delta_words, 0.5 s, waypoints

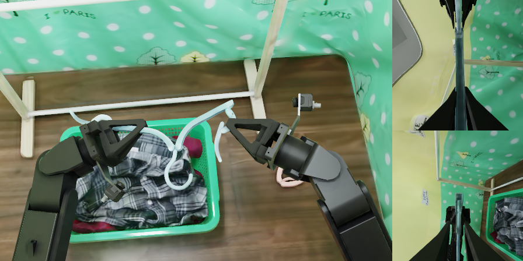R 66 771 336, -86 9 51, 19 97 15, 19. L -102 806 353, 89 -25 39, 20 97 16, 9. Camera 1156, 0 92 39, 100 0 0

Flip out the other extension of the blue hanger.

R left 6 down 9 near 35 tipaway 2 cw 10 tipleft 1 open 2 L left 6 down 1 away 3 ccw 1 close 9
